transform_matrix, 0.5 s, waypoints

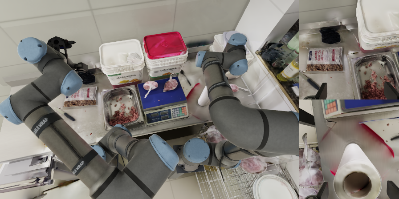R 414 -466 296, -1 0 -100, 100 3 -1, 88. L 368 306 516, 47 2 -88, 0 -100 -2, 88. Camera -167 -18 1122, 50 -3 -87, -8 -100 -1
right matrix: -0.031 1.000 -0.005 0.414 1.000 0.031 -0.002 -0.466 -0.002 -0.005 -1.000 0.296; gripper: 0.088
left matrix: 0.880 0.002 0.475 0.368 -0.006 -1.000 0.015 0.306 0.475 -0.016 -0.880 0.516; gripper: 0.088

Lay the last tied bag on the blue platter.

right matrix: 0.067 0.994 0.087 0.411 0.996 -0.072 0.054 -0.491 0.060 0.083 -0.995 0.326; gripper: 0.087
